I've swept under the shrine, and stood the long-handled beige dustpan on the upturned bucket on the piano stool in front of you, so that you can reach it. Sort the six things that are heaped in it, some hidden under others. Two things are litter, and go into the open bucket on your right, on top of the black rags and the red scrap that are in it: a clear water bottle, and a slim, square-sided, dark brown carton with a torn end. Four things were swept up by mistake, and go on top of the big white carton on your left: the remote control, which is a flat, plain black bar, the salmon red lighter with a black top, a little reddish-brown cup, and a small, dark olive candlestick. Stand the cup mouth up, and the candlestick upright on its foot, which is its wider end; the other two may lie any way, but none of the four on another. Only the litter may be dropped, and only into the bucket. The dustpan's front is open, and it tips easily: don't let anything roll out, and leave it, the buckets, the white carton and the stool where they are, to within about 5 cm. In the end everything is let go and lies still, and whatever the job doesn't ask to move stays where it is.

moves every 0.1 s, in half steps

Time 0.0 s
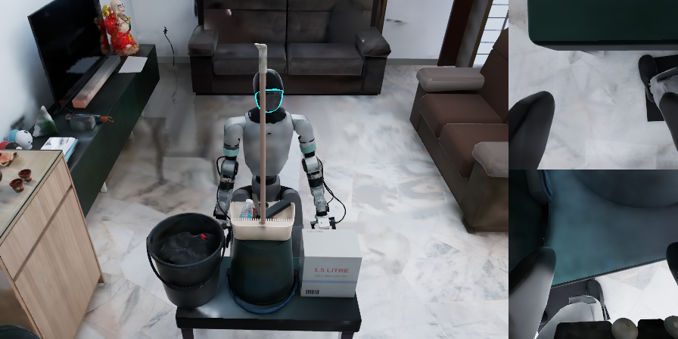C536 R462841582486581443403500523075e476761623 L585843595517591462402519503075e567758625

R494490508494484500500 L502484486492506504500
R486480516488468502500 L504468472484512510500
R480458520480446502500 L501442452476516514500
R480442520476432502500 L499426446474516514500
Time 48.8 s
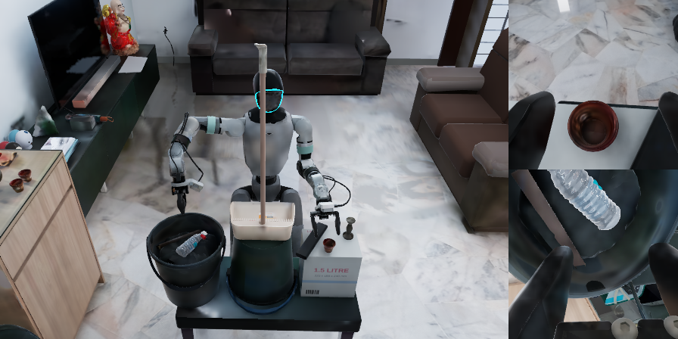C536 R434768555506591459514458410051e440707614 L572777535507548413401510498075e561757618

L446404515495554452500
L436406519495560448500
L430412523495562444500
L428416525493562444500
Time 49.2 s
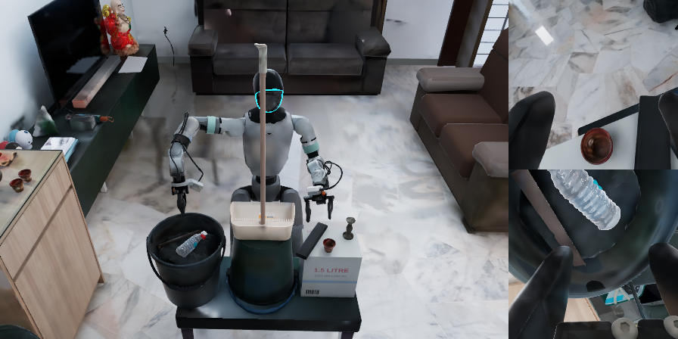C536 R434768555506591459514458410051e440707614 L561759537489545412415541532075e572754617

L424430529493560444500
L424442533495558444500
L424464535495558444500
L426480537497556442500
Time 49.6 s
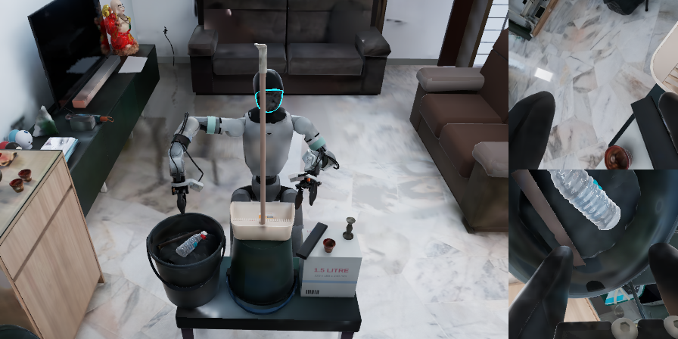C536 R434768555506591459514458410051e440707614 L546749542471549418452567557075e580745612

L428498537497556442493
L430508537497556440493
L438522535497554440492
L442528533495554438500
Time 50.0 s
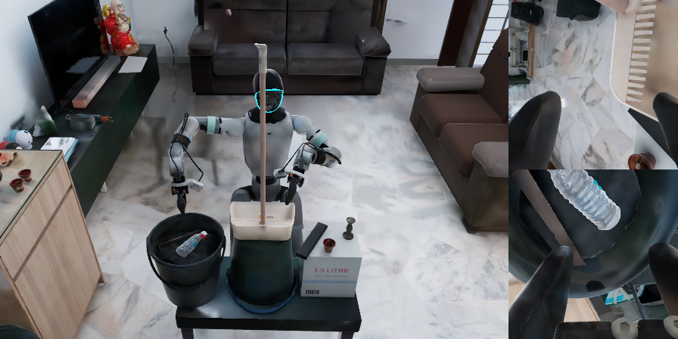C536 R434768555506591459514458410051e440707614 L532750549462560430503576564065e582736605

L446538531495554438494
L450542529495554438500
L454544523497552438494
L454544519495552438500
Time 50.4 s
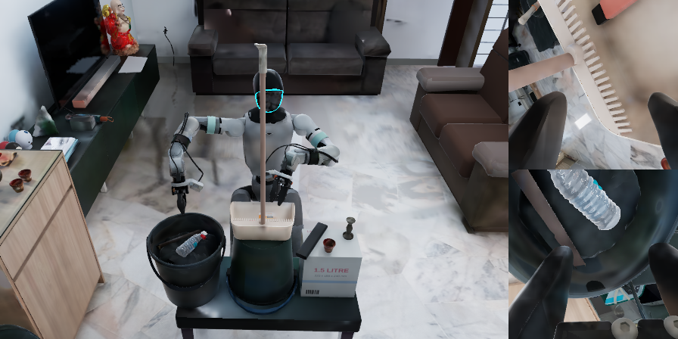C536 R434768555506591459514458410051e440707614 L520758556463574443553567553058e578730598

L454544513493552436494
L456544506493550436500
L458544500491548436494
L460544496491548436500
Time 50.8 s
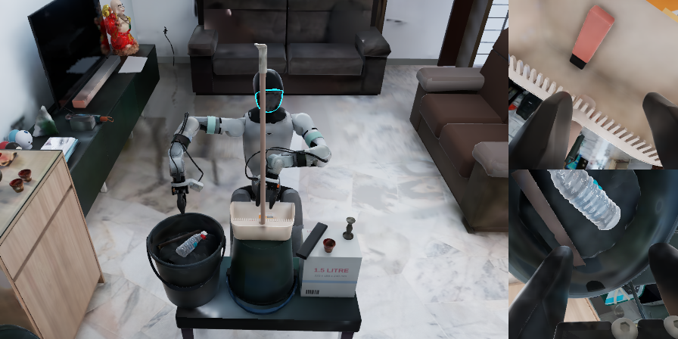C536 R434768555506591459514458410051e440707614 L510766560475584452588540524051e567725591

L462540490489544438500
L464538488487542440500
L474532486487532450500
L480524484490526458500
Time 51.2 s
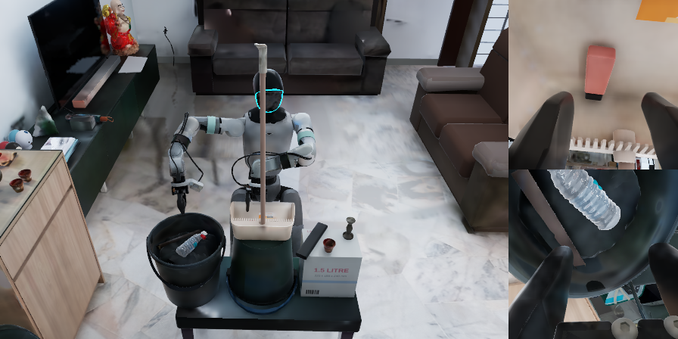C536 R434768555506591459514458410051e440707614 L502774562490587452600508494049e552722588

L492508482492512476500
L500498482494502490500
L504492486496494500500
L498490488496494502500
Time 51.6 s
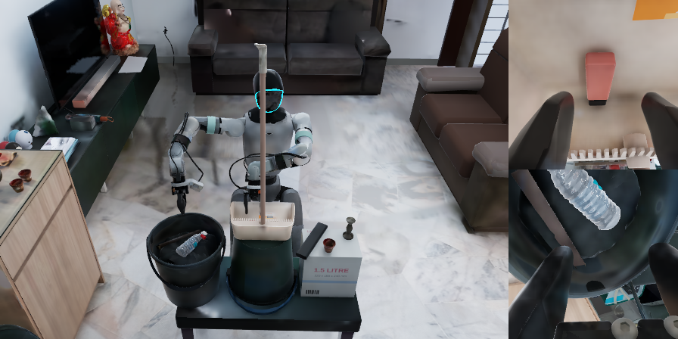C536 R434768555506591459514458410051e440707614 L501776562496587451599499489049e548721588

L498488488496494504500
L498488486498496504500
L496490490
L496494494
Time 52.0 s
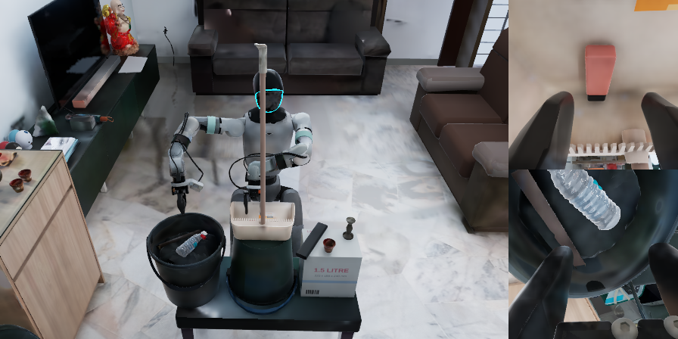C536 R434768555506591459514458410051e440707614 L501775561495587451600500491049e548721588

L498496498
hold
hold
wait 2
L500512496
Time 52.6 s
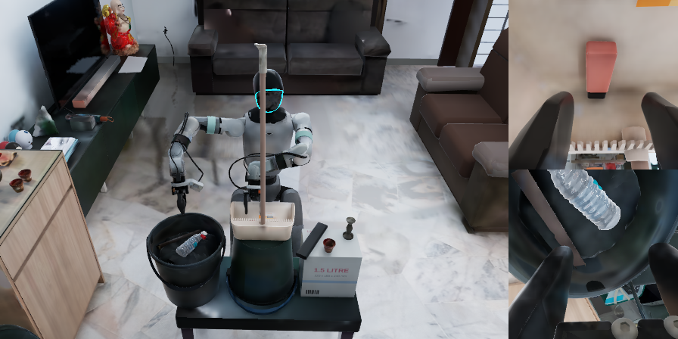C536 R434768555506591459514458410051e440707614 L501775560495587450600501491049e548722588

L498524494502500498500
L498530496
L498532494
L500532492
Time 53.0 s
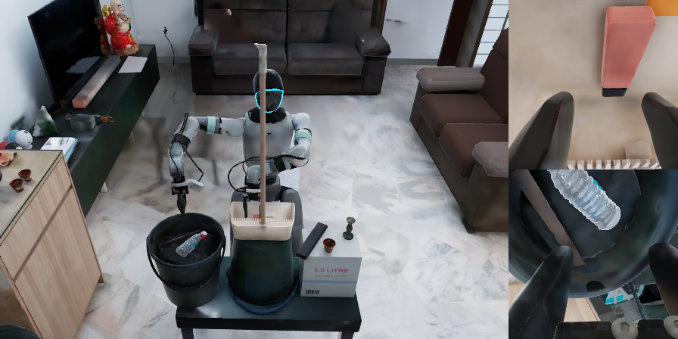C536 R434768555506591459514458410051e440707614 L501779559496587451600500492049e546724589

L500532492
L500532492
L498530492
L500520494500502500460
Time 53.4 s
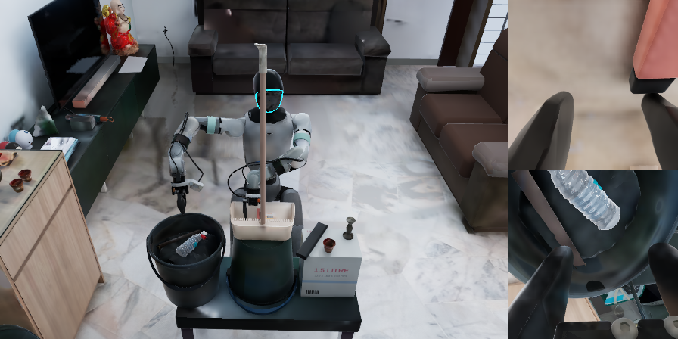C536 R434768555506591459514458410051e440707614 L501784558496587451600500492042e545726589

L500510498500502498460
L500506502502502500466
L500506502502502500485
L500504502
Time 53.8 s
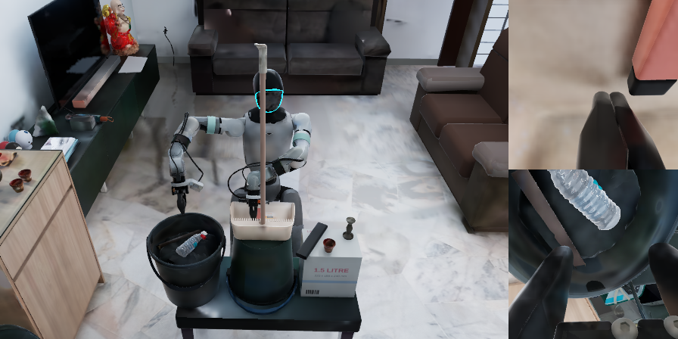C536 R434768555506591459514458410051e440707614 L501784557496587451600500491000e545726590

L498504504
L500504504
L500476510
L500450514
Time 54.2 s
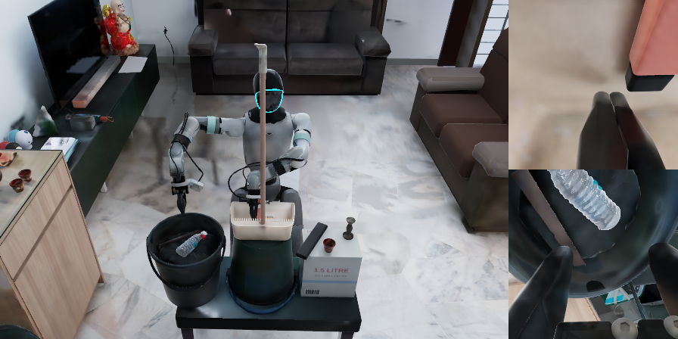C536 R434768555506591459514458410051e440707614 L501782557496587450600499491000e545725589

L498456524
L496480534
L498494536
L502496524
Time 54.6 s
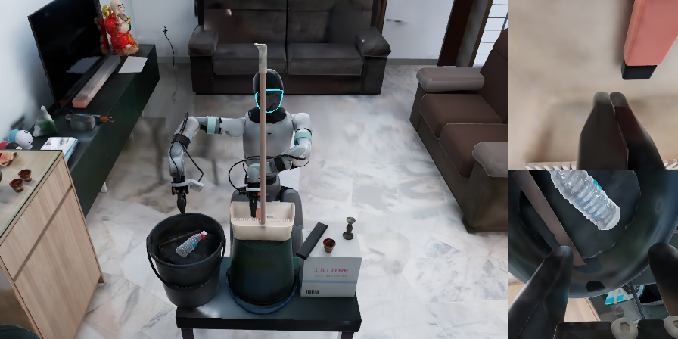C536 R434768555506591459514458410051e440707614 L501778562495587451600500490000e547723588

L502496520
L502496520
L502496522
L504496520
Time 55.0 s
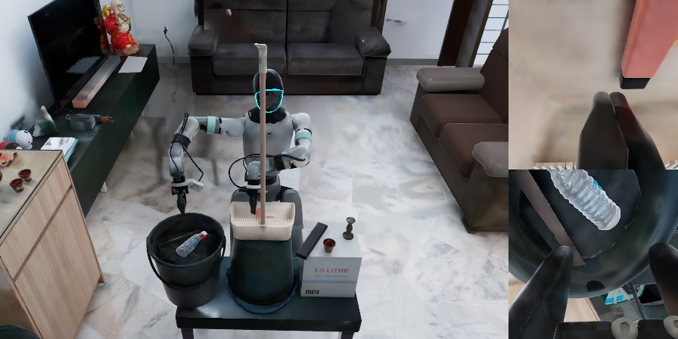C536 R434768555506591459514458410051e440707614 L501778566495588452600500491000e548724588

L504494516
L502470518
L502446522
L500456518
